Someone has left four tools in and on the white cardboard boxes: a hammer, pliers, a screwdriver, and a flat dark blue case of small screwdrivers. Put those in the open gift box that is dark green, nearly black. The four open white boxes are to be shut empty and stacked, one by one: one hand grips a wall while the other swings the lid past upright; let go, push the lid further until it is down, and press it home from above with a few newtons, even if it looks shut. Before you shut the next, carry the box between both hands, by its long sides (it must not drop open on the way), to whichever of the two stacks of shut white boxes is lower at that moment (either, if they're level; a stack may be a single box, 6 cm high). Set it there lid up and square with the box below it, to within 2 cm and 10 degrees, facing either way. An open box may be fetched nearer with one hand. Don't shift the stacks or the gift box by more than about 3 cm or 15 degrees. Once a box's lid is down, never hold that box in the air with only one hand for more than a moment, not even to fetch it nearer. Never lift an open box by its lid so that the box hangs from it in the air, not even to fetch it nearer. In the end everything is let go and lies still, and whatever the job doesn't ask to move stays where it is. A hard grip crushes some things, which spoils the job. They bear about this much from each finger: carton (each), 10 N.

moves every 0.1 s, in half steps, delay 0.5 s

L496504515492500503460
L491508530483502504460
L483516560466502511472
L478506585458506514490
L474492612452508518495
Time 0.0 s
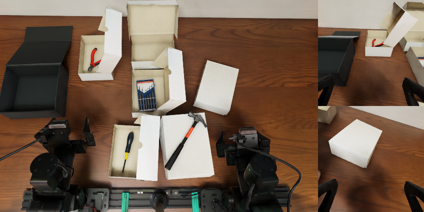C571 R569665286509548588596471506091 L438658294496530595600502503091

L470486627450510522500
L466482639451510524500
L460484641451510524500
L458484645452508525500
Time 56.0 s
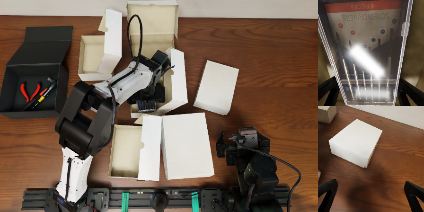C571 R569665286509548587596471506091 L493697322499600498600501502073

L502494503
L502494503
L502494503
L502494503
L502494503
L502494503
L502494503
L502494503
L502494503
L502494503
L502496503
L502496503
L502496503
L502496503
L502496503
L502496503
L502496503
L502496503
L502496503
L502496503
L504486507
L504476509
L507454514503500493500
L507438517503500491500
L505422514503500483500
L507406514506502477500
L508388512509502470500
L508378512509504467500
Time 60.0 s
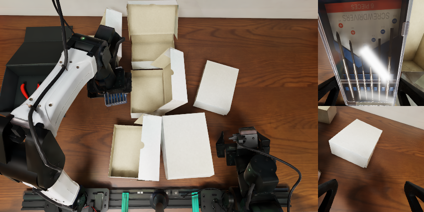C571 R569665286509548587596471506091 L465666316512599499599488509073

L349504530500516507500
L347508534500516507500
L347508531497516507500
L346508529497516507500
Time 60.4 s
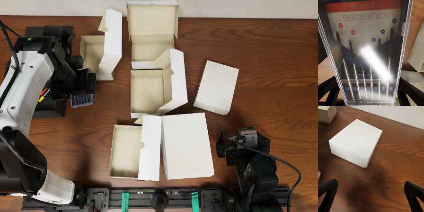C571 R569665286509548587596471506091 L438664315510600500599490511073

L368512526499514506500
L390518523499514506500
L436526517498512501500
L467534515500512500500
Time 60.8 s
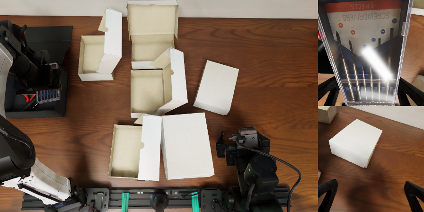C571 R569665286509548587596471506091 L411664319505600500599495511073

L491550508499510498500
L497566509499506498500
L505594497494504494500
L509614489490504492500
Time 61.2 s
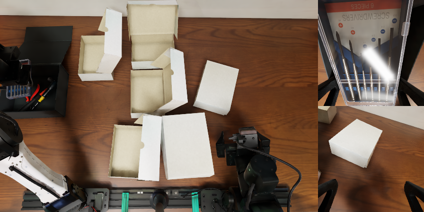C571 R569665286509548587596471506091 L387665322501600499600499509073

L511610488490502492500
L514600485490502492500
L513574487493502493500
L512554489494502494500
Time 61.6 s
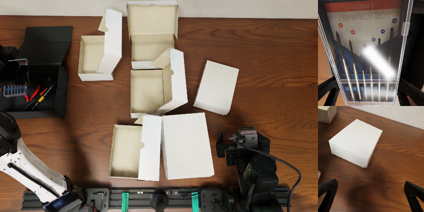C571 R569665286509548587596471506091 L385669325499600502600501506073

L510540491494502494514
L510534491494502494514
L510532491494502494509
L510532491494502494500
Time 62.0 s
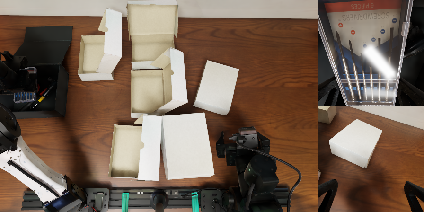C571 R569665286509548587596471506091 L385683324500600501600500506073

L510532491494502494500
L512532489494502494500
L513532487494502494500
L510526491494502494500
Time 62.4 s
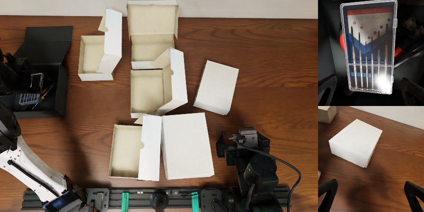C571 R569665286509548587596471506091 L385684324500600501600500506085

L508518494497502495500
L504508499
hold
hold
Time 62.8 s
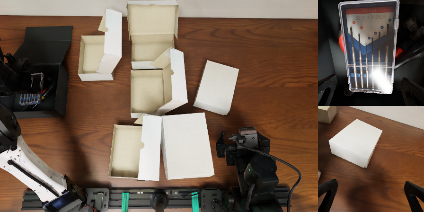C571 R569665286509548587596471506091 L385686324500600500600500506086

hold
R492492513492500506460 L503480501
R482486524486498512460 L503460501
R463466549472498523460 L509424503503500501494
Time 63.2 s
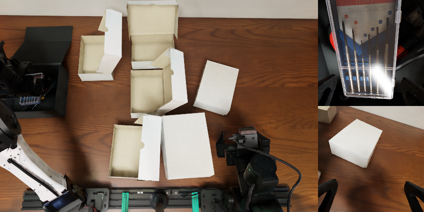C571 R569665286509548587596471506091 L386688323501600498600499505086

R447446567466496535460 L511386517509500503494
R433432586456496546468 L540378524519500507488
R424430595454496553487 L568378526526498509488
R417426599452496557500 L617398523529498507488
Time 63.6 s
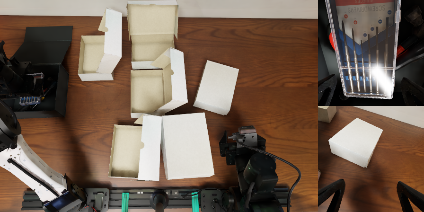C571 R568666287509553585596472507051 L387688321503600495600497505086

R416428598450496558500 L650430507527498504488
R416426598448498559500 L664456500524494500488
R416422600451498560500 L665464497522492500488
R416424598453498559500 L660462498523488499488
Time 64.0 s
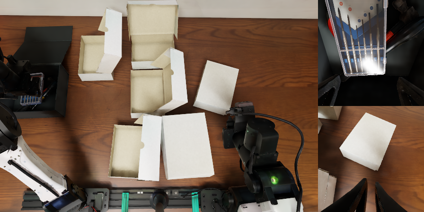C571 R560658300496574567599492515005 L391677321503600496600497504070

R419428594454498557500 L658460497524488500493
R433440576465500548500 L654460495524486500500
R447452560476500540500 L653462493524486500500
R467468534486500526500 L648468494526484502500
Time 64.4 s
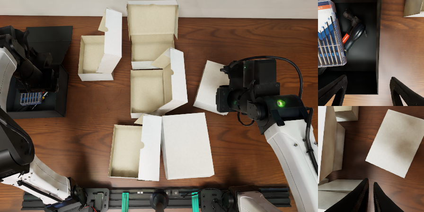C571 R547649315474589537596523513005 L417671322501600506600499499052

R482478520495502518500 L644474495526482502500
R493488507498502511500 L632484495526480502500
R498494504497502507500 L620492496523480502500
R501494504497502507500 L588510501518480502500
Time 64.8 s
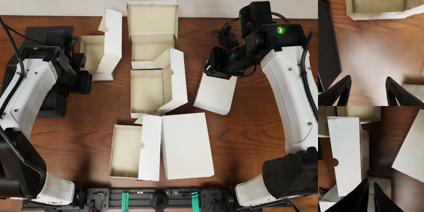C571 R538641327456588517590544506005 L442669322502599514600498497045

R502496506498502504500 L559528506514482503500
R501498504 L522538507508484504500
L501536504504488507500
L493516504503490505500
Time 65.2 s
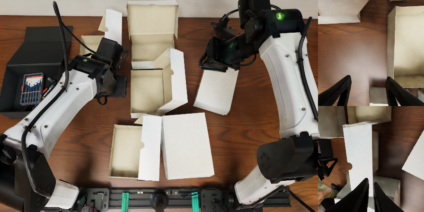C571 R534638330449585514586551505005 L472669321503596526600498496045

L495504503505494504500
L497496502505496504500
L497494502505496504500
L497494502505496504500
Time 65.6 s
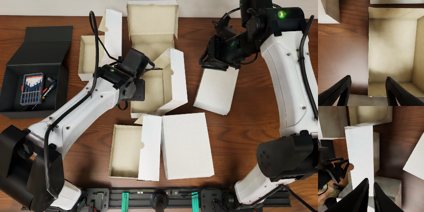C571 R535638330448584514585552504005 L480674321502595530600498500045

L497494502505496504500
L498494501
L500494500
L501494502
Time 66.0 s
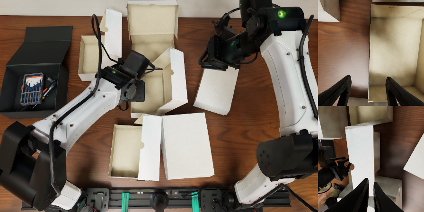C571 R534638331447584514585553504005 L479676322501595530600498502045

L501494502
L501494502
L501494502
L501496502
